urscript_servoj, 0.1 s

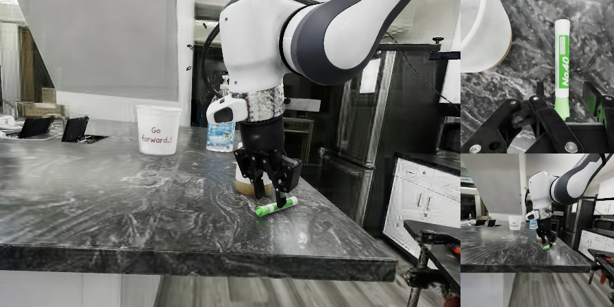R joints 3 26 3 -117 -22 127 -37, 535 3 33, -18 -30 -94, -85 53 0, 44. Camera 498 527 211, 23 -96 -19, -96 -25 9
servoj([0.0489, 0.4455, 0.0596, -2.0421, -0.3921, 2.2142, -0.6425])
rq_move(122)

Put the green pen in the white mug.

servoj([0.0408, 0.4514, 0.0546, -2.0683, -0.3947, 2.2551, -0.6379])
